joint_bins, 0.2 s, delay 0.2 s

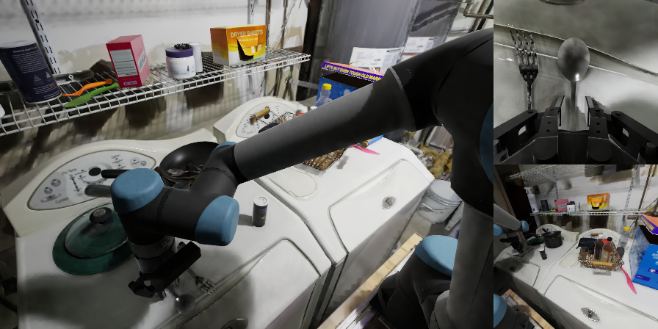R joints -139 -70 103 -123 -90 206, 344 476 18, 0 0 -100, -25 97 0, 26. Camera 16 514 561, 65 -49 -59, -59 -81 2

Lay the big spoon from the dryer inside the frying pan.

129 127 129 126 126 129 1
